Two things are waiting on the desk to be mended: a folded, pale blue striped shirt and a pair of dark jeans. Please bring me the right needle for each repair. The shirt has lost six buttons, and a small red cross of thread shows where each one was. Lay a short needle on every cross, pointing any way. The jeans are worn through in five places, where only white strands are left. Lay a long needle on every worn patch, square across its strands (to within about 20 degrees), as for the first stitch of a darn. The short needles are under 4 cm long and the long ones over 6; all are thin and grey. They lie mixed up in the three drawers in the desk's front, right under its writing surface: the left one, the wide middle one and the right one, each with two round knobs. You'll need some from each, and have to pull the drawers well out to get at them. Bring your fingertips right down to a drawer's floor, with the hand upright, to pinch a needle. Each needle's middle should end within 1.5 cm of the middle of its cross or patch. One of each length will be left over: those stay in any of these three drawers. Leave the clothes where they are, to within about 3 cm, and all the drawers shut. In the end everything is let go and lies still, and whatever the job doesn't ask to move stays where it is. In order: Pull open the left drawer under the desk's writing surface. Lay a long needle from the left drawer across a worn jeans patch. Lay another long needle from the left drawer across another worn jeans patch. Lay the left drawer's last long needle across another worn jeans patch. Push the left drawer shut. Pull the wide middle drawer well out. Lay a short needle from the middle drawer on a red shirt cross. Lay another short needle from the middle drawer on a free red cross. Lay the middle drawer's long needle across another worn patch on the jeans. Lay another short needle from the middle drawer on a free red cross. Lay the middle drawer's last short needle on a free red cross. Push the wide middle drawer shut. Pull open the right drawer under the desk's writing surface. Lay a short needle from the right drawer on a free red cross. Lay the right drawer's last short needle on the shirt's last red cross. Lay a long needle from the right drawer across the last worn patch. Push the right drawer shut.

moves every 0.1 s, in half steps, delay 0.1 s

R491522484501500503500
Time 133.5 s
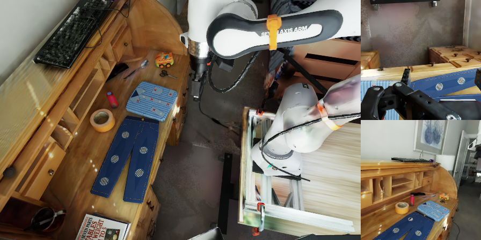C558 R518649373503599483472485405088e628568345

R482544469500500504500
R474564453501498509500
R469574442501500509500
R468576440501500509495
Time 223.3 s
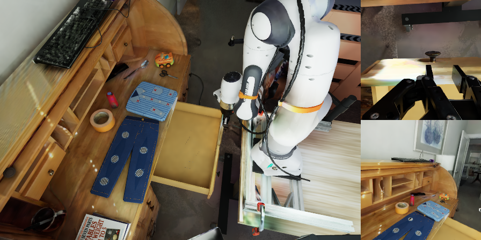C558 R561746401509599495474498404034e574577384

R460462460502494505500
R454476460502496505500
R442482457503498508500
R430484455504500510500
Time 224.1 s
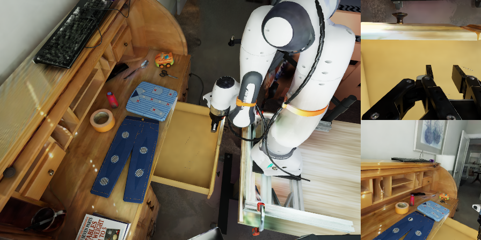C558 R542740388499600498477498403033e573573374

R417488460506502513500
R416490462506502513500
R419494466506500513500
R428496469504500512500
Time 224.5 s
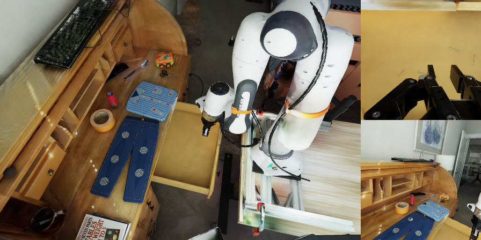C558 R530738381492600501476499403029e568573368

R441500476503500510500
R462504487502502505500
R468506494502502505500
R472506495
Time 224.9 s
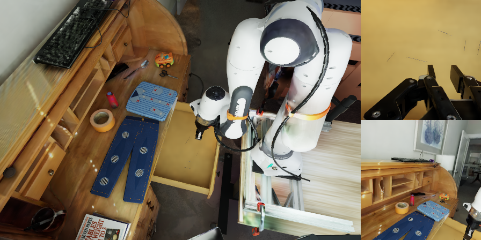C558 R521737377488599502476499403029e565573364

R473506493
R474504494503500503500
R474504494
R477504493502500505500
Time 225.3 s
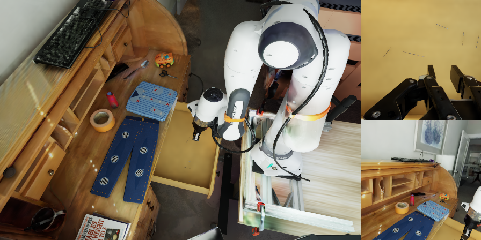C558 R518737375486599503476500403029e564574362

R477504493
R480506496
R486506499
R488506502
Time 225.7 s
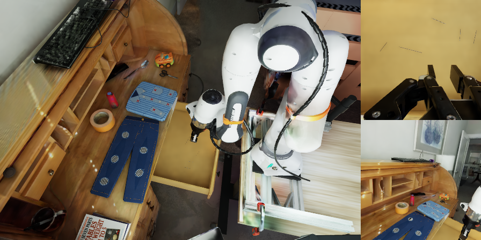C558 R515737374484599503476499403029e562574361

R493506501
R495506502
R497504503
R497504503
R497504503
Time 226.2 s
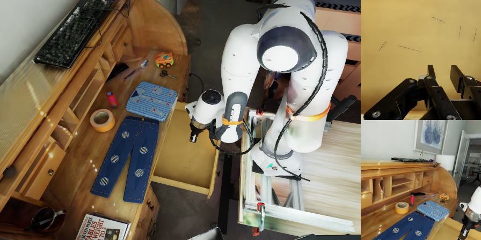C558 R515737374484599503476500403029e562574361

R497504503
hold
hold
hold
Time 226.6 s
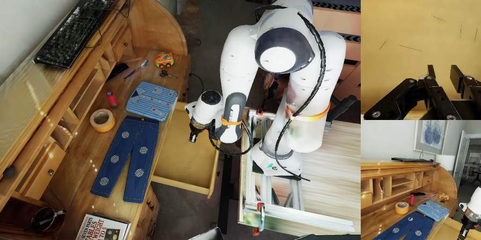C558 R514737374484599504476500403029e561575361

hold
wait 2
R503512519501512492500
R505526536505524483500
R506540554505536476500
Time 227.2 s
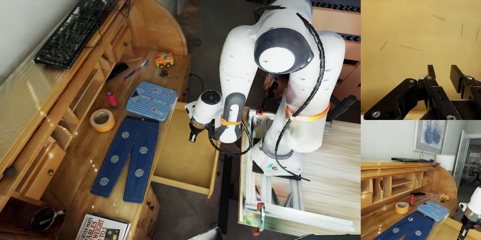C558 R515738377486599505471501404029e559576361

R504550560505542472500
R505558564501546475500
R506564571500548478500
R508566576498550484500
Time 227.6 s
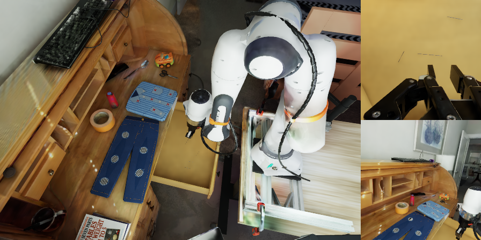C558 R515743384496600509454506411029e555579360

R511570580494552489500
R511570580489552496500
R509570575485552500500
R506574567484548502500
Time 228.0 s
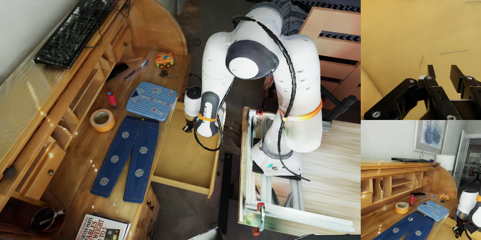C558 R516752396502600508434507425029e548586368

R502574555485542505500
R495560535488530504500
R490558513490518503500
R487552499495510502500
